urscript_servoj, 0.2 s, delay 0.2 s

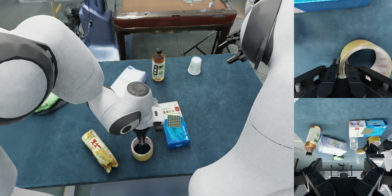R joints -9 19 -27 -102 46 83 -2, 523 -387 292, 0 77 -64, -100 -1 0, 85. L joints -14 13 -24 -152 19 163 -11, 308 -26 34, 0 1 -100, -100 -1 0, 8. Camera -77 -28 799, 62 -4 -78, -8 -100 -1
servoj([-0.1530, 0.3345, -0.4718, -1.7808, 0.8037, 1.4547, -0.0390]) # right
rq_move(0) # right
servoj([-0.2488, 0.2261, -0.4172, -2.6569, 0.3247, 2.8468, -0.1908]) # left
rq_move(230) # left

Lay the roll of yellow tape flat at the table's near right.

servoj([-0.1956, 0.1309, -0.5021, -2.6732, 0.1819, 2.7793, -0.0868]) # left
rq_move(255) # left
